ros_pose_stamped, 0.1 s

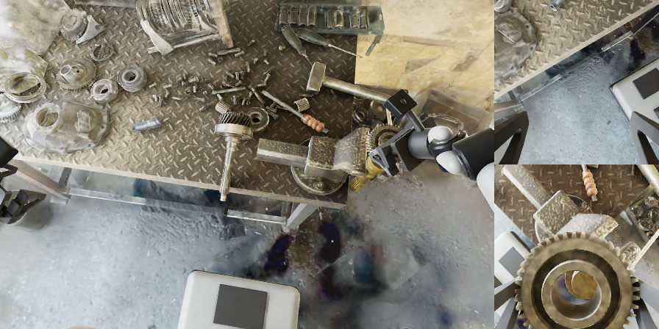R 474 -274 285, 30 34 -89, 71 -70 -3, 90. L 270 465 289, 44 -25 -86, -51 -86 -1, 88. Camera 124 -19 1000, 34 5 -94, 15 -99 0
right_pose: {position: {x: 0.4741, y: -0.2741, z: 0.2853}, orientation: {x: -0.899, y: -0.370, z: -0.211, w: 0.102}}
right_gripper: {position: 0.0900}
left_pose: {position: {x: 0.2697, y: 0.4647, z: 0.2888}, orientation: {x: 0.931, y: -0.255, z: 0.254, w: 0.065}}
left_gripper: {position: 0.0881}

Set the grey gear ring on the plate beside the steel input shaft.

right_pose: {position: {x: 0.4704, y: -0.2403, z: 0.2800}, orientation: {x: -0.892, y: -0.386, z: -0.208, w: 0.106}}
right_gripper: {position: 0.0500}
left_pose: {position: {x: 0.2698, y: 0.4646, z: 0.2888}, orientation: {x: 0.931, y: -0.256, z: 0.253, w: 0.065}}
left_gripper: {position: 0.0900}
